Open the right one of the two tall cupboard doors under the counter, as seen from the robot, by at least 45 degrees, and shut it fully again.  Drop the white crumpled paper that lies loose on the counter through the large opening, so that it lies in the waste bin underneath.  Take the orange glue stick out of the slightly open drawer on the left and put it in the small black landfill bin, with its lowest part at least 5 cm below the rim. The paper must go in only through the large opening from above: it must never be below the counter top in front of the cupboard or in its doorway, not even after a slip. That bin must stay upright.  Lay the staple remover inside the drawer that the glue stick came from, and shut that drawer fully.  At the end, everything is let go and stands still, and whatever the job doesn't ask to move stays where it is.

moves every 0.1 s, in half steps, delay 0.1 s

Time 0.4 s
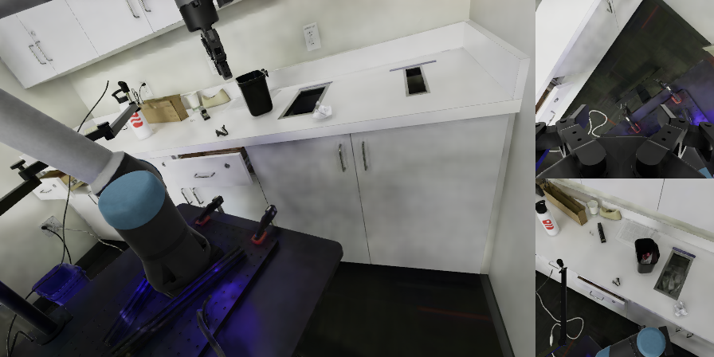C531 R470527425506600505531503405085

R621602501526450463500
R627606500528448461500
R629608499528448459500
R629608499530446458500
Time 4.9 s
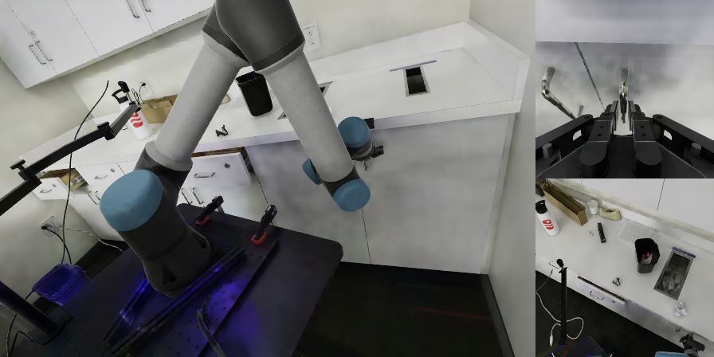C531 R549627453523571567595500468011

R496502493500498498489
R492502483500496500491
R487502462500490500492
R483502444500486500492
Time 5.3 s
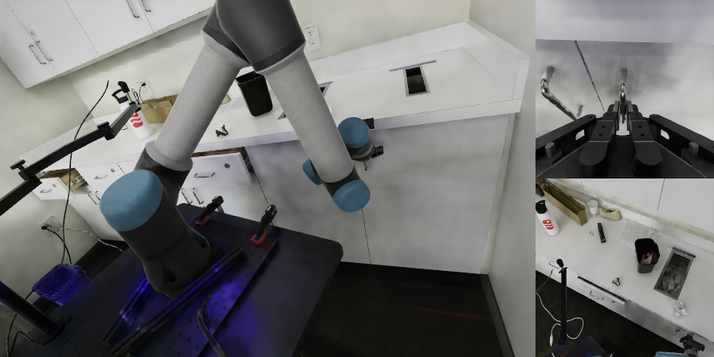C531 R549627452523571567595499469008

R480502420498480500492
R478502402498476500492
R479502388498472500492
R481502379498470502492
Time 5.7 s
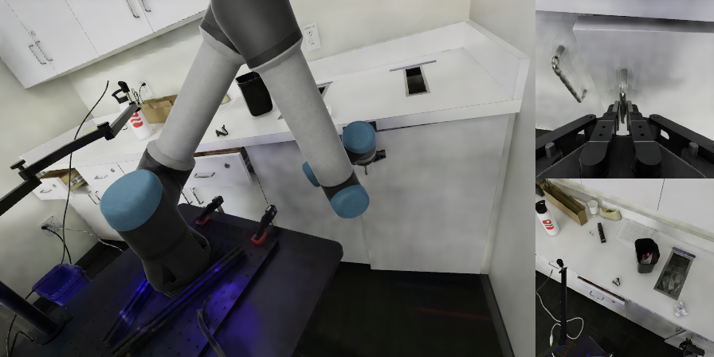C531 R547627443517571569597499477008

R486502374498470502492
R491502369498470502492
R496502367498470500492
R500502367500470500492
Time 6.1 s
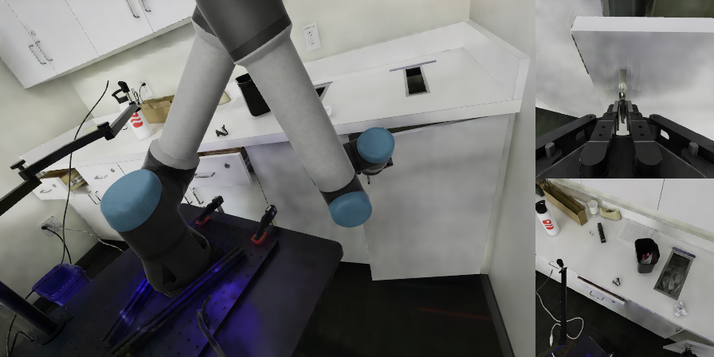C531 R545627429507571570600500490008

R506502365500468500492
R511502366500468500492
R517502367500468500492
R521502368498468500492
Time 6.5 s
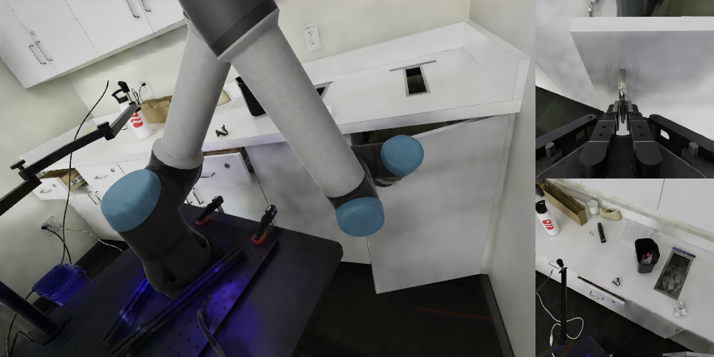C531 R546627414498571571600500503008

R528502369498468500492
R532502370498468498492
R539504372498468498492
R541502376500468498492
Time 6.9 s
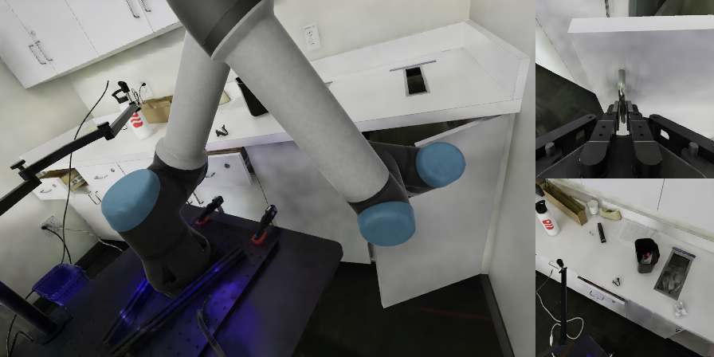C531 R549627399488571570599500516008

R548502376500468498492
R551504380500468500492
R552504388500470500492
R552504396500472500492
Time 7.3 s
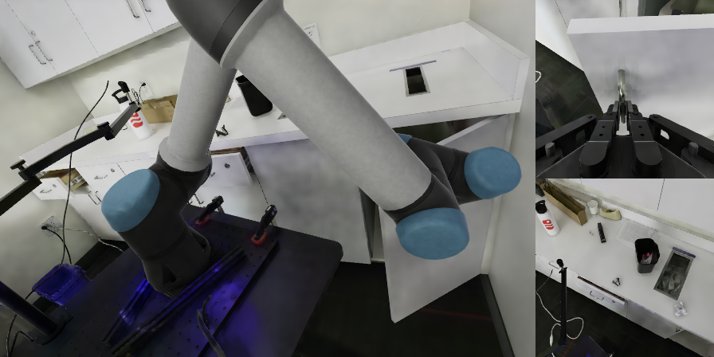C531 R554627385479571567596500529008

R548504413500476500492
R541504429500478500492
R530504450500484500492
R520504469500490500492
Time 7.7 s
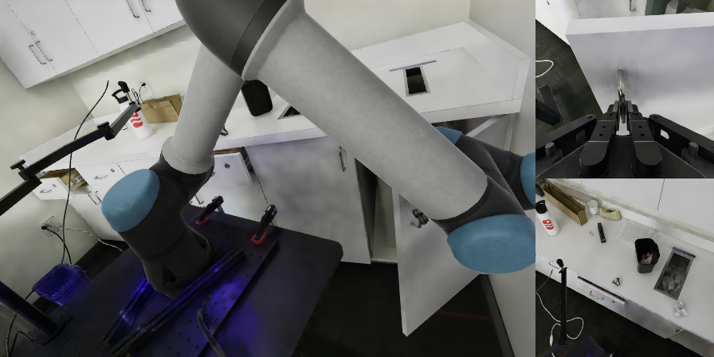C531 R560627375473571565592500538008

R511504483
R506504492
R503504495
R502504498
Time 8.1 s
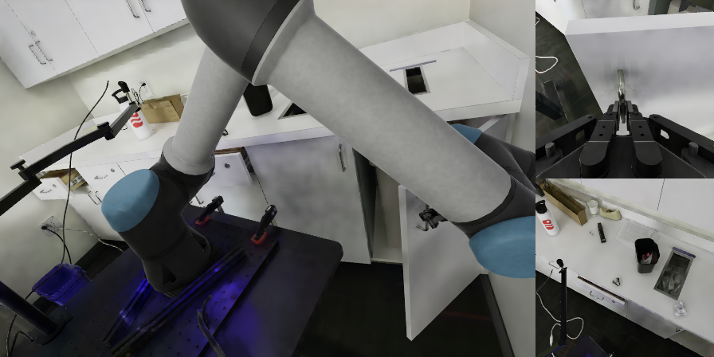C531 R561627373471571564591501540008

R502504500
hold
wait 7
R491504514500504498516
R482504531500506498516
